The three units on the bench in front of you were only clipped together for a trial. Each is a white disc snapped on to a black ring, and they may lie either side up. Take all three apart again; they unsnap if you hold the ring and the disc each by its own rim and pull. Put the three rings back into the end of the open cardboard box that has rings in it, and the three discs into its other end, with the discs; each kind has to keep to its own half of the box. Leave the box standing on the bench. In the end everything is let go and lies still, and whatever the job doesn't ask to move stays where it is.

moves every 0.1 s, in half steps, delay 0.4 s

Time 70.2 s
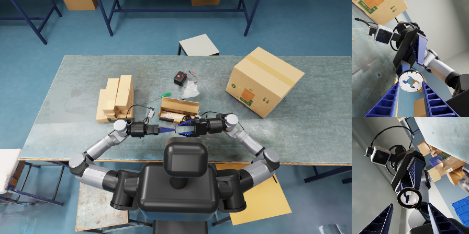C561 R500733359400500496502587450053e609732312 L496733359600500504502414449036e383727309

R496498500
R494498500
R490500501
R488502501
R492502501
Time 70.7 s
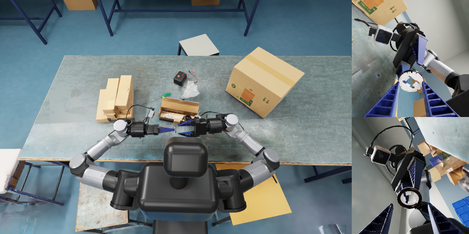C561 R500733359400500496502587450053e608732312 L496733359600500504502414449036e383728308

R492500499
R490502499
R492502499
R494502499
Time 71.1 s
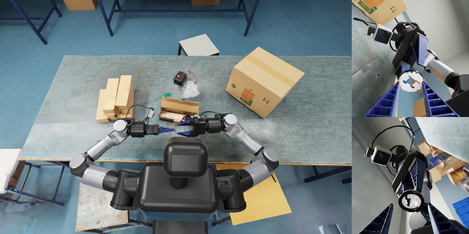C561 R498733359400499496501587450053e608733313 L496733359600500504502414450036e383728308

R496502498
hold
hold
R498502500498500500474
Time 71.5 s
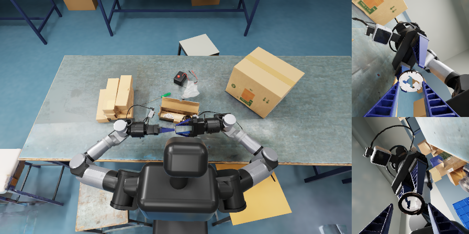C561 R497733359400499496501587450053e607733314 L496733359600500504502414450036e383728308

R498500500498500500474
R500500500500500500485
R500500502500500500491
R500500502500500500491
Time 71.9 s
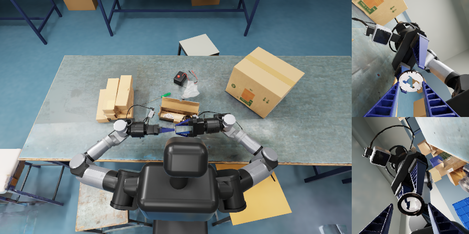C561 R496733359400499496501587450048e607733314 L496733359600500504502414450036e383728308

R500500500500502500491
hold
hold
hold
hold
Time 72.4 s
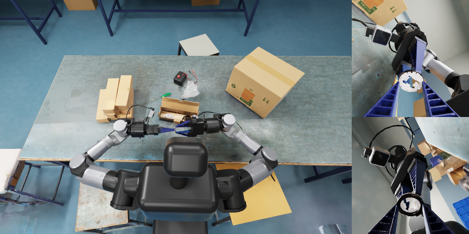C561 R496733359400500496502586450037e607733314 L496733359600500504502414449036e383728308

R502500500
R504500502 L498500498
R508498501 L494500499
R512500503 L488500501
R510500503 L490502503
R506502501 L492500503
R506502500 L492498503
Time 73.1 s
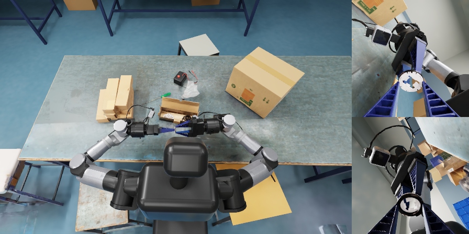C561 R496733359400499496501586450037e607733314 L496733359600500504502414450036e383728308

R506502500 L494498504e502508498
L496498504e504510500
L498498502
hold
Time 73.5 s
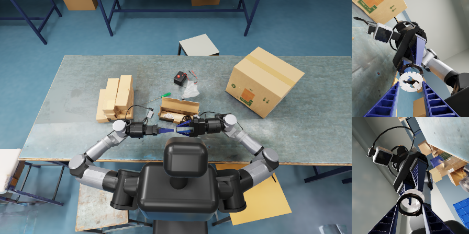C561 R498733359400499497501586450037e608733313 L494733358600500504502414450036e383728307

hold
hold
hold
hold
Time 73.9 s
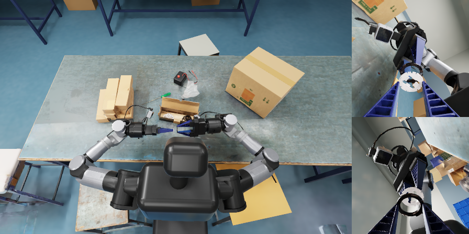C561 R498733359400499497501586450037e608732313 L493733358600500504502414450036e383729307

hold
R508500501 L499502506500500502500
R516500501 L499504510498500504500
R522502504501500492490 L496514528500496520500
R522504504505498486490 L494524547499492534500
R523502506508498477490 L491522555501490538500
R521504506508500473490 L490524553501492538500
R519504506508498471490 L492524553501492538500
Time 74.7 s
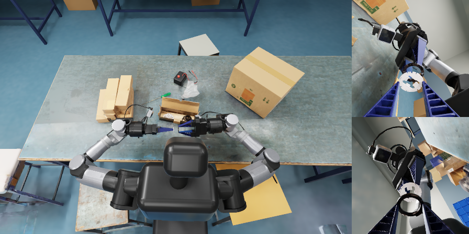C561 R501733359400501497502586450037e609731312 L493734361600503505505413450036e383727308

R519506506508498471490 L493522555501490540500
R519504510508498471490 L490522553499492540500
R519506508508498471490 L490520553499492538500
R519506510508498473490 L493520555501492538500
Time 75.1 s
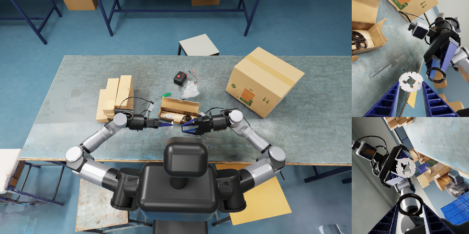C561 R506734361402517497517587453037e612722313 L491740371595530511532418453036e383715315

R519506512508498471490 L493520555501492540500
R517506515508498471490 L493520555499492538500e551484554
R517506513510498473490 L491520555499490538500e557488554
R517508513508500471490 L491522555499490538500
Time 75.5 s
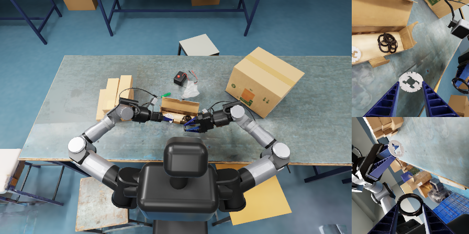C561 R510736362407537497535584458037e613712315 L489745382581556517557430457036e389706325

R517506513508500471490 L492520553501492538500
R517506515510498473490 L490526551499490538500
R517508515508498471490 L490532547499490540500
R515506515508498471490 L491542539499490540500
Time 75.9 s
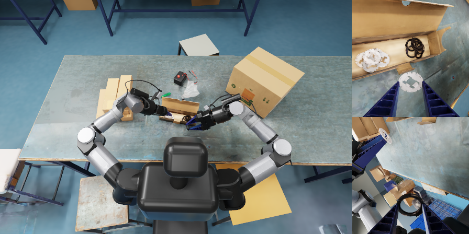C561 R514738365417556499552577463037e611705318 L487750393560577521577449462036e400702336

R515504515508498473490 L493546531499490538500
R517506513508498473490 L492552519497490540500
R517508513508498471490 L493554513497490540500
R515506513508498471490 L495548506499492538500e582518517
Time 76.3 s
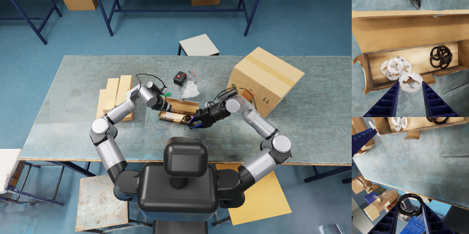C561 R518740368431572502567566467037e608699321 L486757403535591524591474468036e415698345

R515506515508498471490 L494542502499492536500e577520512
R517506515508498471490 L500528500500494520500
R517506515508498473490 L496516502501496508500
R515506515508500473490 L494504504500498502514
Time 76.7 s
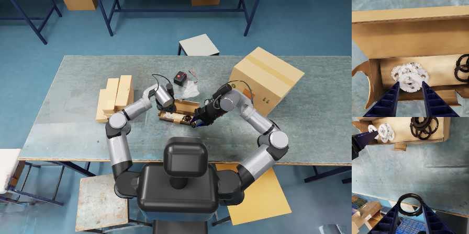C561 R522741371447584505580552471037e604695325 L484768407506597524597500474036e432698350

R517506513508500471490 L498500500500500502512
R517506513508498471490 L498492500500500502507
R517506515508498471490 L498488500
R515506513508498473490 L500460500
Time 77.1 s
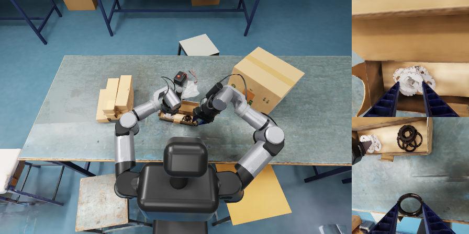C561 R526743374465593509589536474037e599691330 L484773407493597524597513478038e441701351

R513504513506498475490 L500434500
R511504509504498482490 L500442504
R509504509505500484490 L495448490502500496500
R513504509506500479490 L492440475500500494500
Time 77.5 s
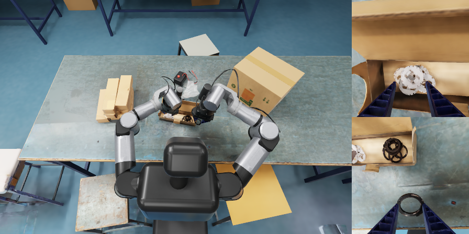C561 R530744377485598514595519476037e592687333 L484772406492597523597513478047e442700351

R511504507504498482490e476472502 L496438476
R513504509506498479490e472468502 L497456464501502490500
R519504514508500473490 L492466449502502482500
R506510524506498477490 L487476441500502480500
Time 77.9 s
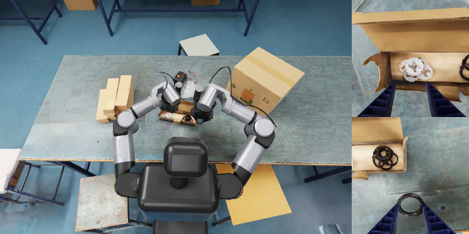C561 R533745378497598517597507477037e588686336 L484762405493597523597512478047e441696351

R493516533505500484490 L491484439500502480500
R475520536501500492490 L489488443500502480500
R459522540e443498519 L489490445500504480500
R455522542e443498517 L490492449500502480500
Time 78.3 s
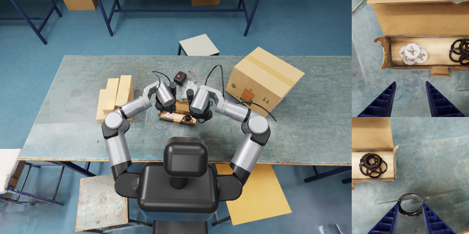C561 R536747381514597522597491478037e581681338 L482751396503597524598502478047e428691348

R457520540 L492492452500502480500
R457528538 L492490451501502482500
R455538538 L490490447501500486500
R459542536 L490490449501500490500
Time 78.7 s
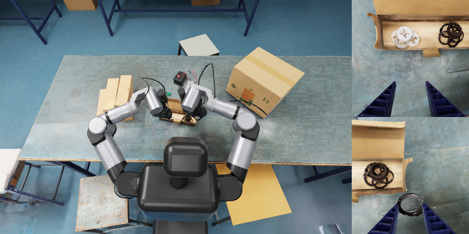C561 R530751388519596523597486478037e571683342 L480748385518595524597488477047e412690342

R478526520 L493496468
R491528511 L494496476
R493538509 L494496476
R492540505 L494494478
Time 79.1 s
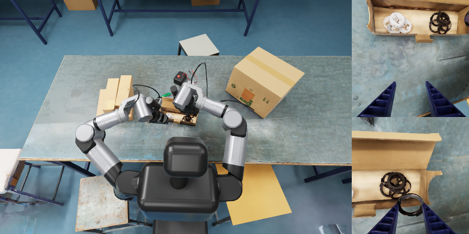C561 R522756395519595523597486478037e560685345 L479747376529593524595477477047e402691335

R496530504 L497496482
R496524504 L497496486
R496522502 L497496488
R496514502 L497496492
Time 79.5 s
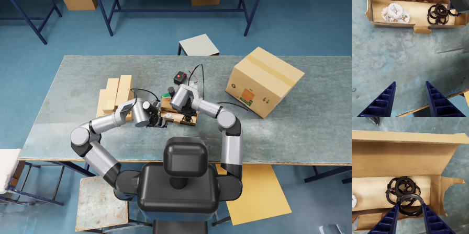C561 R518763398519596523597486478037e555690346 L477746370531592525594475477047e398690331

R500512500 L500498496
R500512502
R500512500
R498512500
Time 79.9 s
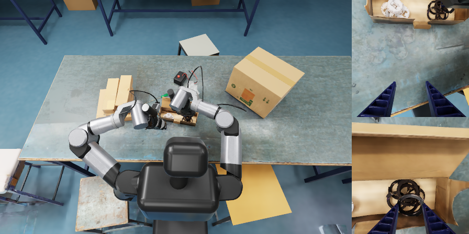C561 R517768399519596523597486478037e554692347 L477745367530592524594475477047e397689330

R498512500
R500510500 L500498500
R500506500
hold
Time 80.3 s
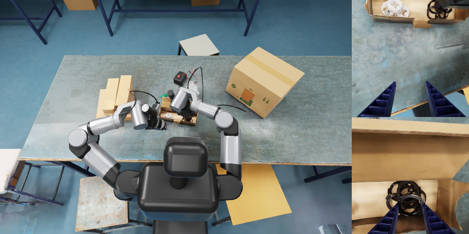C561 R517771399519596523597486478037e554693347 L477745366531592524594475477047e396689330

hold
hold
R498500500502500500514
R498498500502500500512
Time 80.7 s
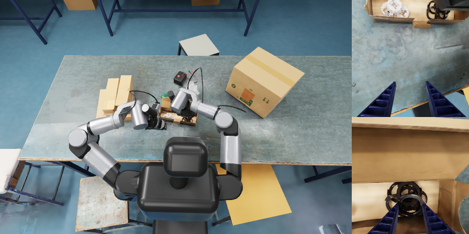C561 R517772399519596523597486478037e554694347 L477745366531592525594475477047e396689330

R500490500500500500508
R502482502
R500448500
R498418498
R497400486
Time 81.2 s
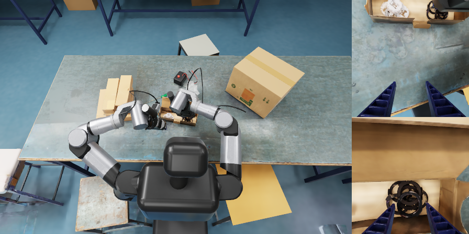C561 R517772399519595523597486478047e554694347 L477745366531592525594475477047e396689330

R498398470
R497412464
R497430464
R500454472
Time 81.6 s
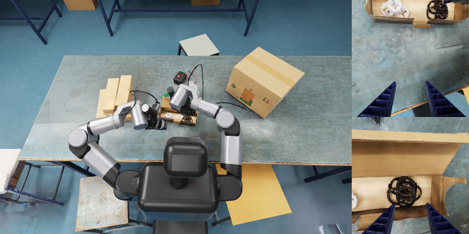C561 R518761398519595523596486478047e554689346 L477745366531592525594475477047e396689330

R499466482
R499482490
R498490496
R498496498
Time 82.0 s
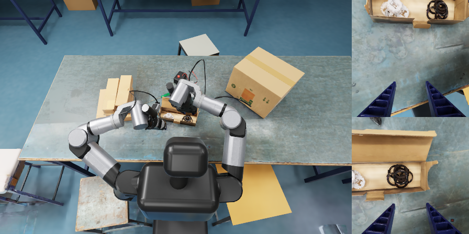C561 R518745391519595523596486477047e557680343 L477745366531592525594475477047e396689330

R498496498
R498496498
hold
hold
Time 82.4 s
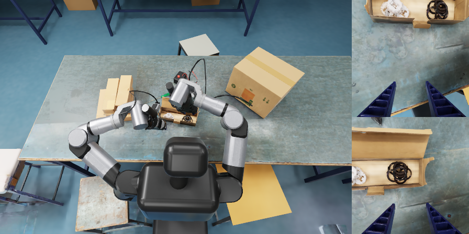C561 R518742389519595523596486478047e558678343 L477745366531592525594475477047e396689330

hold
hold
hold
hold
hold
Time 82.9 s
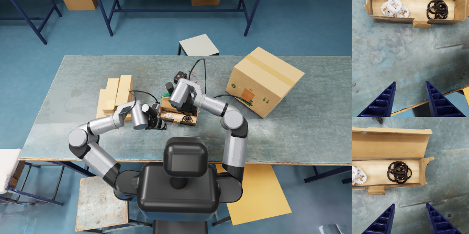C561 R518742389519595523596486478047e558678342 L477745366531592525594475477047e396689330

hold
hold
hold
hold
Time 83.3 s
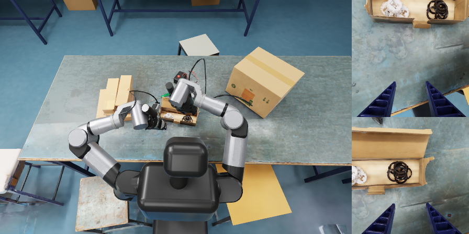C561 R518742389519595523596486478047e558678342 L477745366531592525594475477047e396689330

hold
hold
hold
hold
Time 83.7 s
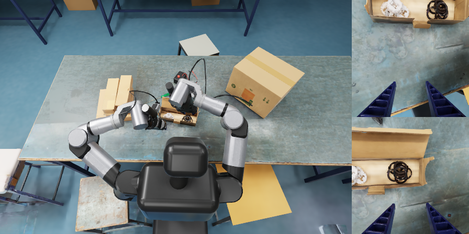C561 R518742389519595523596486478047e558678342 L477745366531592525594475477047e396689330

done
